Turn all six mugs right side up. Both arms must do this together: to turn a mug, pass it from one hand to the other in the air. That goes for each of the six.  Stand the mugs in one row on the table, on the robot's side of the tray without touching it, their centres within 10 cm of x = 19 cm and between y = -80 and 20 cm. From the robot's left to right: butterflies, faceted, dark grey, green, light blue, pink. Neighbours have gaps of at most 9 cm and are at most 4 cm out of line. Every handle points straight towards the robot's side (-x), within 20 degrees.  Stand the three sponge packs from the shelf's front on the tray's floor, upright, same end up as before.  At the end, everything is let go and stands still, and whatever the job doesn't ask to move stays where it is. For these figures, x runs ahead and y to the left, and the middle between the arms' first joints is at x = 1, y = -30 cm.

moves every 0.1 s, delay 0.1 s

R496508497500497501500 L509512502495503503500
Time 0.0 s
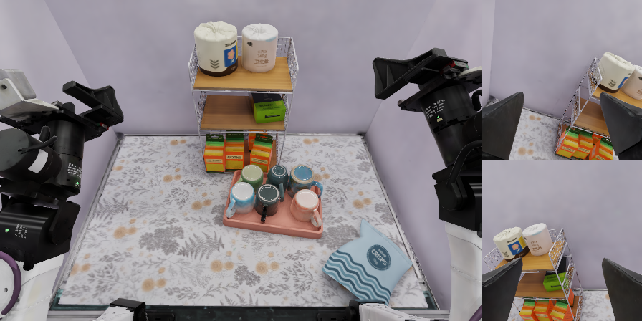C551 R565561354490469594594528519090 L421574350482476595593463508090

R492517494499493501500 L518525505491506505500
R489523491499490502500 L526536507486509508500
R486518485502487503500 L529543509484511510500
R488508483505488503500 L525537507486510510500
R486507482505487503500 L527537507486510510500
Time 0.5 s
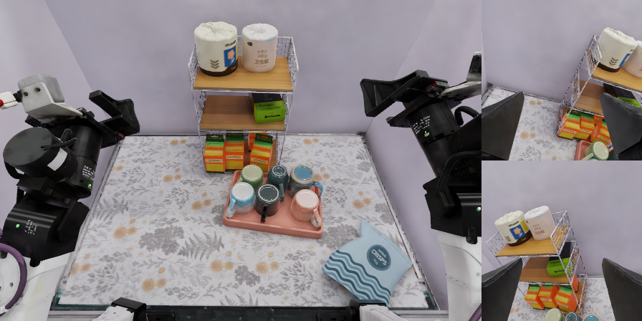C551 R562573354483475595592531524090 L428584353490487599595469506090

R485508482505487503500 L530539508485511510500
R485510484504487503500 L529537507486511510500
R485513485504487503500 L528539507485512510500
R485513484504486503500 L529541507485512511500
R486512485504487503500 L529539507486512510500
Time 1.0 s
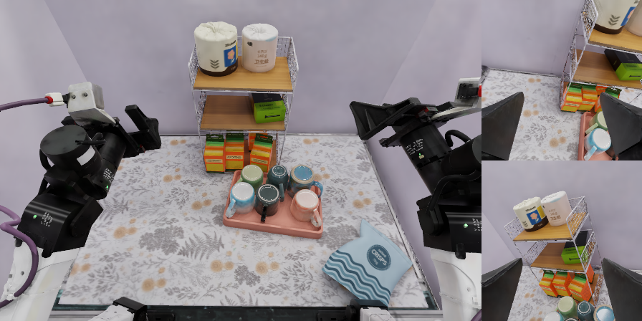C551 R557583349469475592585535538090 L438599356503506600598480498090

R485513484504487503500 L531540506485513510500
R484512483504486503500 L529539504486512510500
R485512484504487503500 L527535504487512509500
R486513485503487503500 L529536504486512509500
R485514485503487503500 L529537504486512509500
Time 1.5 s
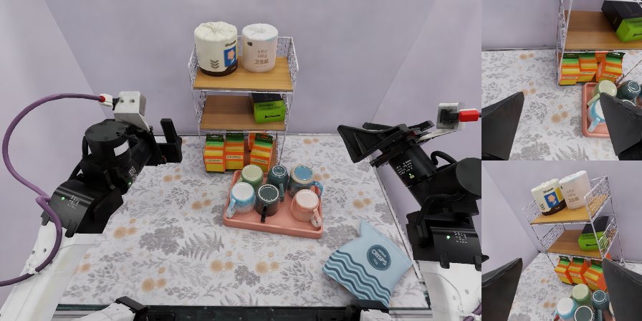C551 R552591345457475587578538549090 L447612358513524596599489489090

R487514485503487503500 L528534504487512509500
R487516485503487503500 L529533503487512508500
R487516484503487503500 L528531503488512508500
R486515485503487502500 L527526502489512507500
R486515484503487502500 L529525502489513507500
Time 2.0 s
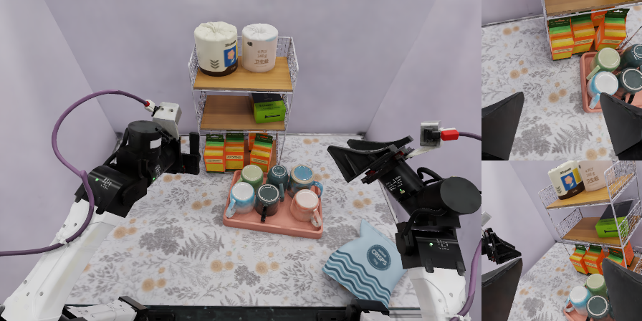C551 R547602342446474580568542560090 L457630360520545587598498479090

R486515484504487503500 L529524503489513507500
R487515485503488503500 L528521502490512506500
R487517485503487503500 L529524503489512507500
R486516484503487503500 L529526502488513507500
R486516484503487502500 L527523502489512506500
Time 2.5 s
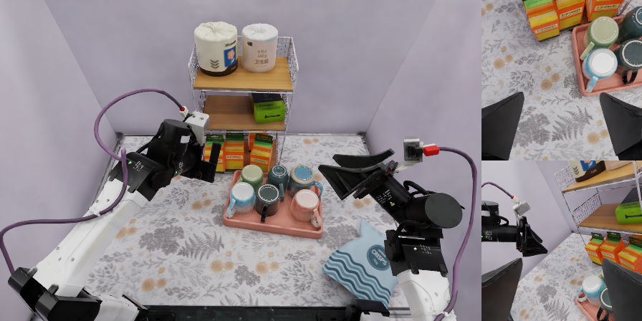C551 R542611338435473571557545569090 L466643362525562575594503467090

R485516483503487502500 L528526502488513506500
R485516483503486503500 L528527502488513506500
R486516483503487503500 L528524502489512506500
R485518483502487503500 L529526502488513506500
R485518484502487503500 L529527501487513507500
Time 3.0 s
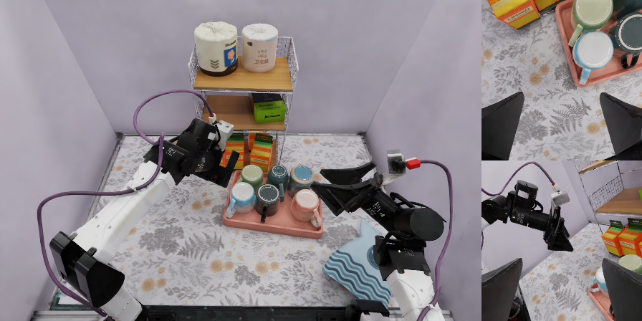C551 R538621334427472562545548576090 L476657364526576559589505455090

R486518486502487503500 L527524501488512506500
R487518487501488502500 L527526500488512506500
R489516488501489502500 L524525498488512506500
R490515489501490502500 L522521498489511505500
R492512490501492502500 L518516497491509504500
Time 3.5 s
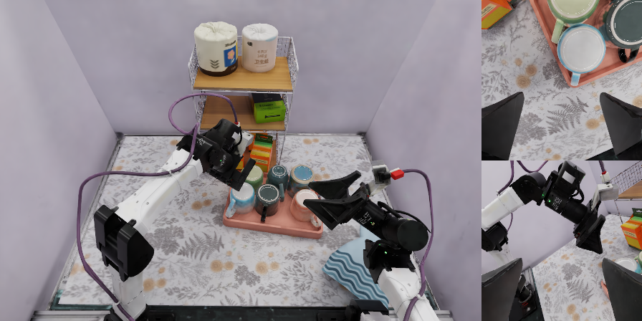C551 R533630330419470551533549581090 L485669366524587543583505444090

R493508491502493502500 L515512495492508503500
R494504492502494502500 L513508495493507502500
R495505494501495502500 L512506496494507501500
R496505495500496502500 L510506496495506501500
R497505495500497501500 L509506495495506501500
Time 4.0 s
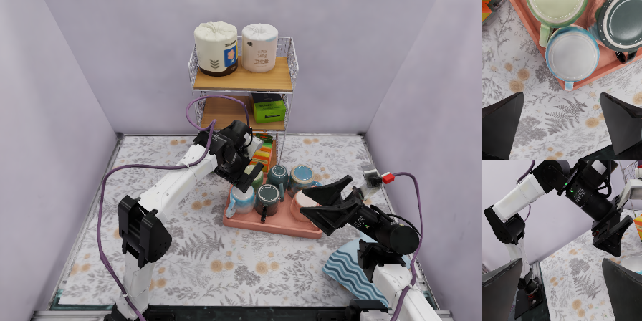C551 R531634327416468544525549583090 L490676367522592533579503438090

R497504496500497501500 L510504495495505501500
R497505497500497501500 L511503496496505501500
R497507498499497501500 L510504496496505501500
R497506498499498501500 L507503494496505501500
R498503498 L505500494497504500500
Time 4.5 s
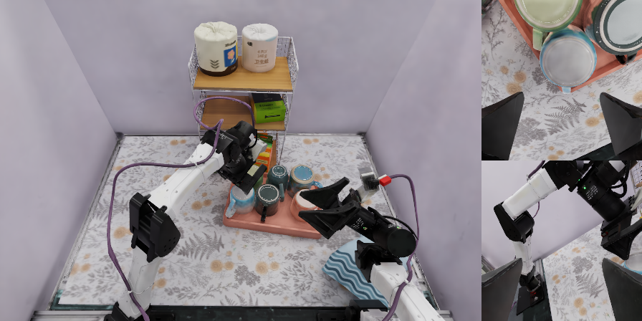C551 R530635327415468541522549584090 L492678367521593529577503436090

L504497495498503499500
L505495495499503499500
L505495496499503498500
L505495496499503498500
L505497497
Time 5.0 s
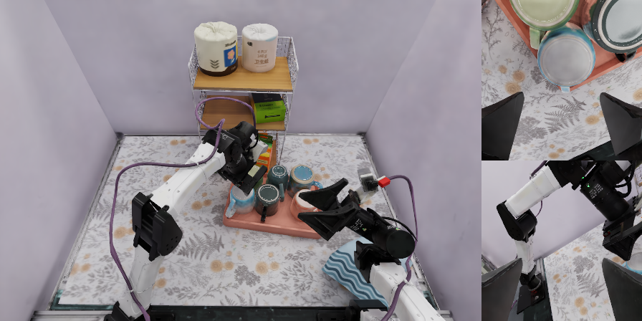C551 R529636326414468540522548585090 L492678367521594528576502435090

L503499497
L502501498
L500502499
hold
hold
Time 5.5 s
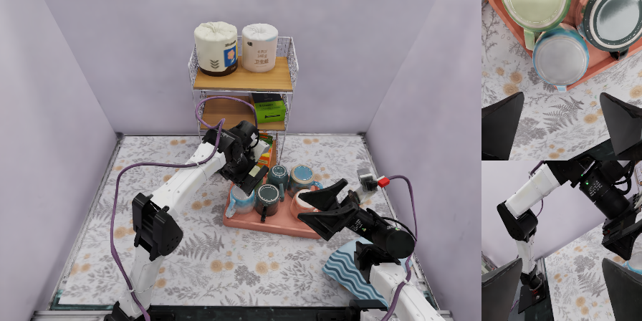C551 R529636326414468540521549585090 L493678366523594526574500433090

L499502500
L499502500
hold
hold
hold
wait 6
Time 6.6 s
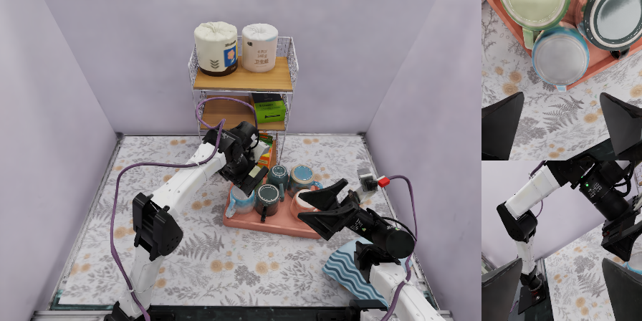C551 R529636326415467541521549584090 L493678366523594526574500433090

L505504507
L509510512
L512521515
L512528515
L509519511
L507518508503499499500
L506518507503499498500
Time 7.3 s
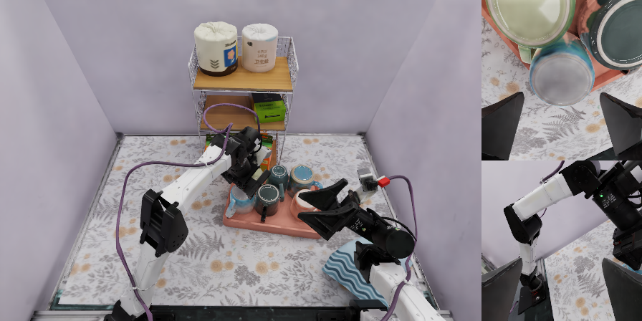C551 R529636326415467541521549584090 L495687369521595524574500433090

L505520505503499499500
L505512505504500498500
L506498507506499497500
L507494507506499496500
L506492506506500497500
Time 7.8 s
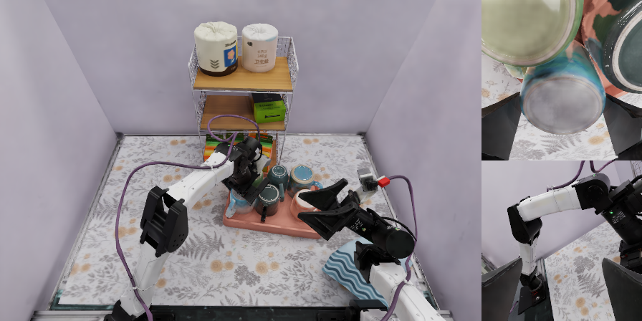C551 R529636326415467541521549584090 L495698369520596522574500433090

L504493504505500497500
L504493504505499497500
L504493503505499497500
L504491504505499497500
L505487505506499497500
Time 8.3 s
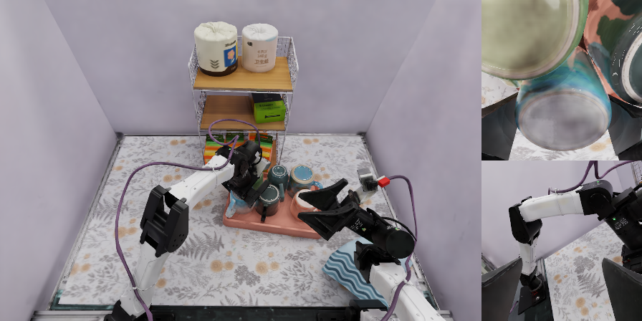C551 R529636326415467541521549584090 L495702369520596521574500433090

L506484506506499496500
L506483506506499496500
L506483506506499496500
L506483506506499497500
L506483506506499497500
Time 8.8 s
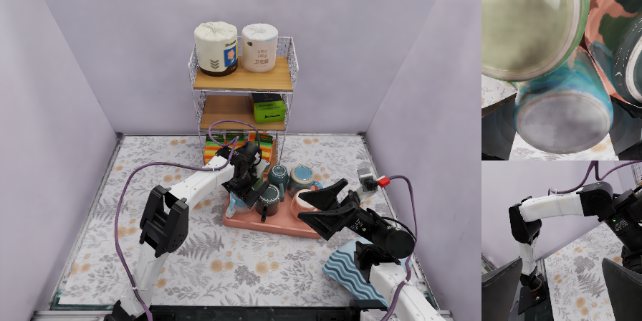C551 R529636326415467541521549584090 L495703368520596521574500433090

L505483506506499497500
L505485505505500497500
L502489503503500498500
L499496500
L497503498
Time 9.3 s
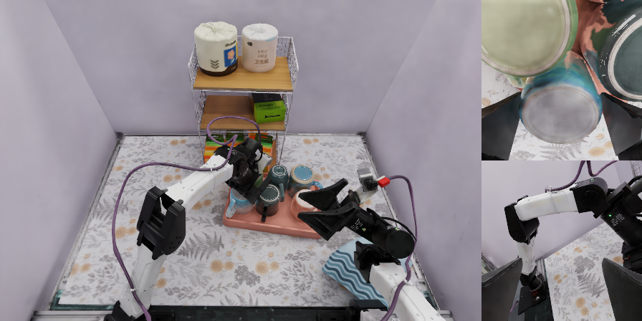C551 R529636326415467541521549584090 L498698370524593528574501433090

L496505498
L497504498
L497504497
L497504498
L497504498
L498504499
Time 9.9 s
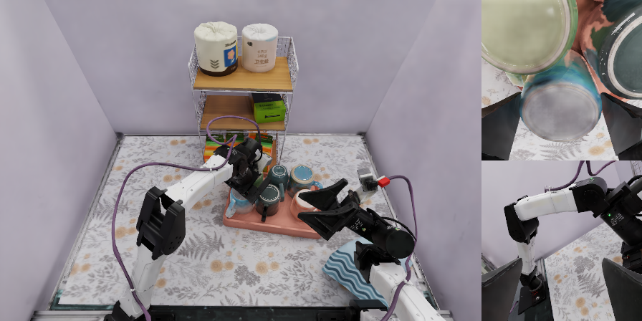C551 R529636326415467541521549584090 L497698370524593527574501433090

L499503500
L500503500
L500503501
L500503501
L500502501
L501502501
L501502501
L501502501
L500502501500500500460
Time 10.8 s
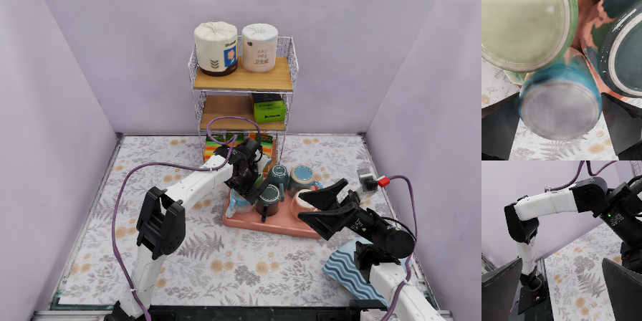C551 R529636326415467541521549584090 L497698369523594526574501433090

L500501501500500500460
L500500501500500500460
L501500500500500499460
L501500500500500499460
L499492498
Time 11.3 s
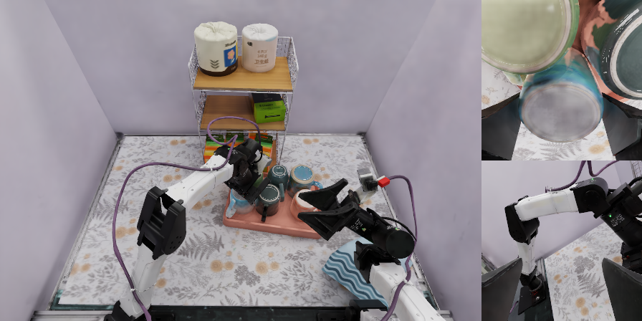C551 R529636326415467541521549584090 L497698370522594526574501433085

L498485496
L495474493
L493464490
L492453485500500496490
L493445482500500492490
L494438477499500484490
L496431473499500477490
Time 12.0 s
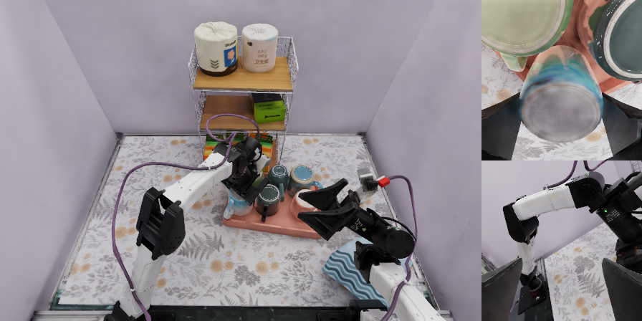C551 R529636326415467541521549584090 L495694366522595522574498433085

L498432472498499471490
L501439470496499468490
L507448473496500466490
L512453474495501465490
L514453477496502464490
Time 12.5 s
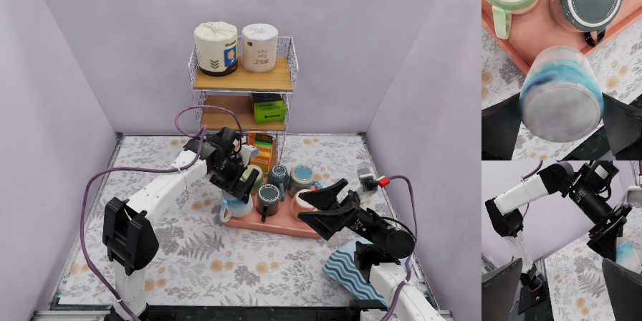C551 R529636326415467541521549584090 L492677355547587516572472437085

L514450479497502463490
L514448482497502462490
L514447483498502461490
L514448484498503460490
L514449485498503460490
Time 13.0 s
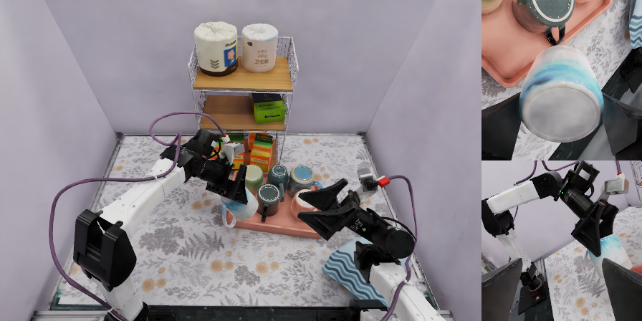C551 R529636326415467541521549584090 L493671350570571512563447443085

R495493502 L513449486498504460490
R491487503 L513447488499504460490
R483488505 L511446488500505460490
R479487508504502500500 L509445488501506460490
R478499509505503500500 L507444488502506460490
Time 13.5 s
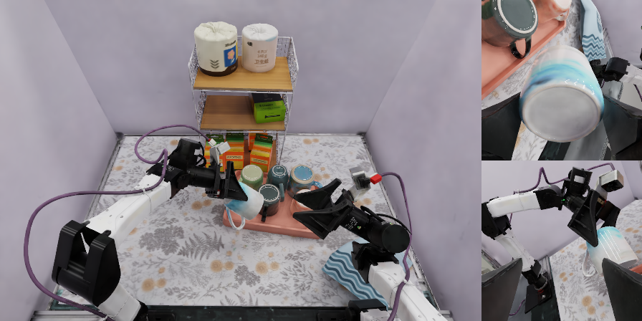C551 R525636326413469539518553583090 L495665348590543511543422454085

R482509512505505500500 L505445488503506463490
R489510513505506500500 L503448488506507470490
R489508513505506501500 L501449488508507473490
R489502509506505501500 L499452488509507476490
R487497507507504501500 L497461488507506479490
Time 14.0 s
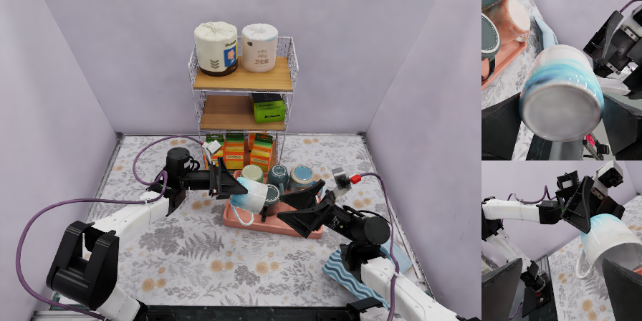C551 R517642328413471540519555581090 L498657347599512511516410460085

R489495506508504501500 L496470489506505482490
R491492506508504501500 L496477491505503485490
R493491506508504501500 L495480492505502487490
R494488505508503501500 L495480493505501488490
R493486505508503501500 L495481494505501489490
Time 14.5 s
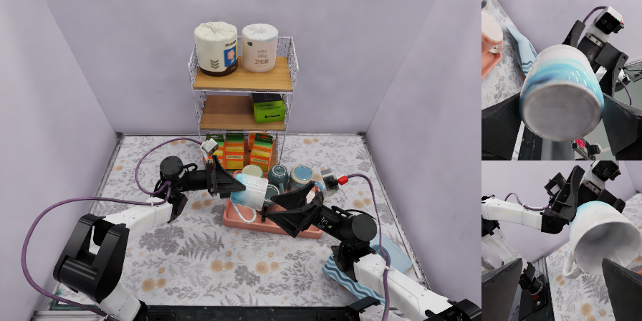C551 R512645330413472541520555581090 L498651346600494507498408460085

R493485505508502501500 L495483494504500489490
R494483504508502502500 L495486494504500491490
R497482504508502502500 L495488495504499494490
R500482503508502502500 L495488496504499495490
R501481502509502502500 L495489496504498496490
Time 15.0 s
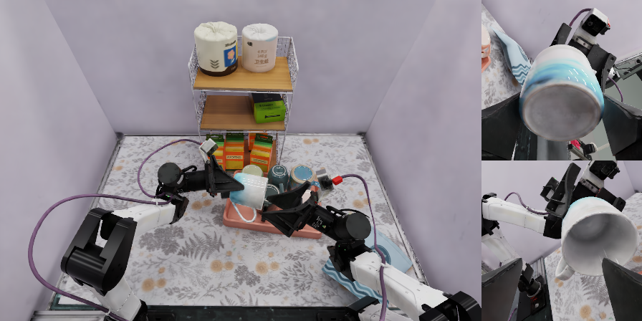C551 R510646331413472541521556580090 L498649345599488505491408461085

R501481502509502502500 L495490497504498496490
R501481502509501502500 L496492498504498497490
R500483501508501502500 L497491499504498498490
R500488500506501501500 L498492500503498498490
R500495499503500500500 L499494500
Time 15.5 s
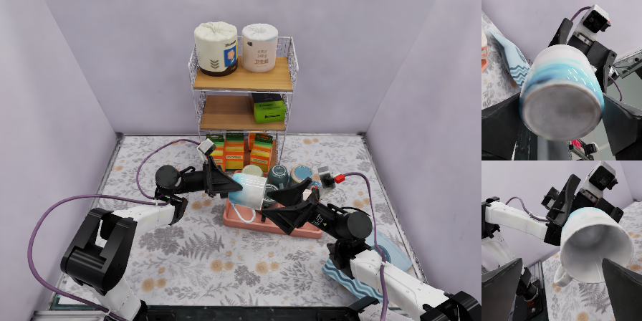C551 R510642332414469541521551583090 L497648344599486505489409459085

L499494500
L499495500
L500496500
hold
hold
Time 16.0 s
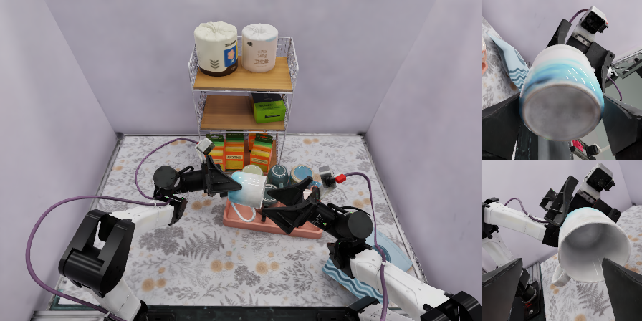C551 R510641332414468541522550584090 L497646344599484506489411457085

L500503501
L500503501
L500503501
L500502501
L500502501
L500502500
L500502501
L501502500
L501502500
L501502500
L501502500
L501502500
R491500502499500500493
R483500503499500500493
R479499505500500500486
R480503510499502500486
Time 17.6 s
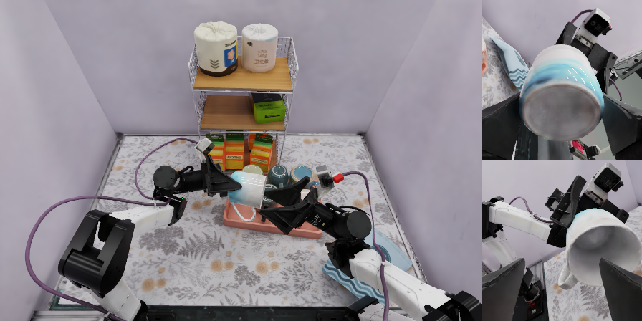C551 R507639330413467537518548586082 L497647344599484507489410457085

R486506515498505499486
R489506514499505499486
R490504512499505500486
R491504512499505500486
R491505512499505500486
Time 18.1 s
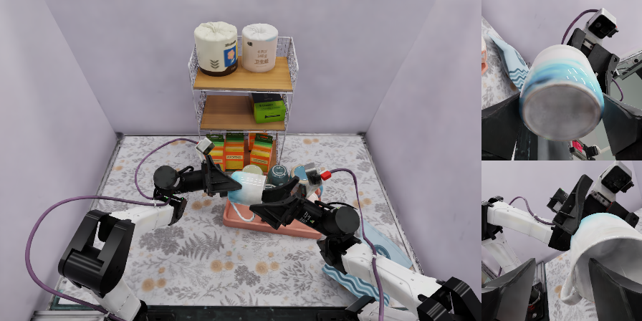C551 R501639331412468536518549586057 L497647344599485507489410457085

R491504512500505500486
R494504511500504500486
R496504510500504500486
R499504508500504500486
R500503508500504500486
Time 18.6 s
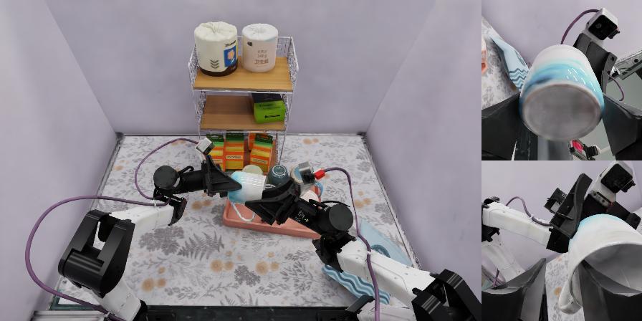C551 R498640332413468537518549585033 L497647344599485507489410457085

R500503507500504500486
R499503506500503500486
R499502504500502500488
R499501501500501500490
R499499499501500500493
